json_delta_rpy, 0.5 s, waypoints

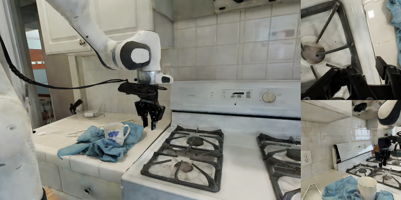R 435 -12 131, 0 6 -100, -1 100 6, 34. Camera -29 -453 377, 72 66 -22, 67 -74 -6

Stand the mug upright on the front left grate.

{"arm": {"position": {"x": -47.6, "y": 130.1, "z": 12.9}, "rotation": {"roll": 2.7, "pitch": 0.4, "yaw": -3.9}, "grip": 0.40}}
